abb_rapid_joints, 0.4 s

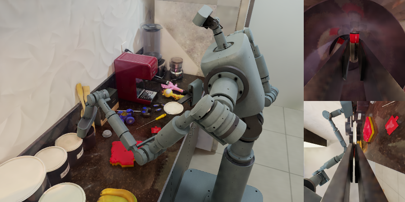R joints 89 -95 -72 -114 90 83 -5, 241 -123 160, 42 90 -8, -3 -7 -100, 2. L joints -150 -98 115 -83 -3 93 -37, 675 236 59, 36 -10 -93, 14 -98 16, 13. Camera -27 995 948, 31 -77 -56, -93 -37 0
T_ROB_R: MoveAbsJ [89.4,-95.5,-72.3,-114.3,90.1,83.1,-5.0], vmax, fine, tool0;
T_ROB_R: g_MoveTo 1.7;
T_ROB_L: MoveAbsJ [-149.9,-97.6,114.8,-82.6,-2.6,92.7,-37.0], vmax, fine, tool0;
T_ROB_L: g_MoveTo 13.1;

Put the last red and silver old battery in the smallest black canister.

T_ROB_R: g_MoveTo 0.0;
T_ROB_L: MoveAbsJ [-150.0,-96.9,115.6,-82.6,-3.4,92.4,-37.6], vmax, fine, tool0;
T_ROB_L: g_MoveTo 28.1;
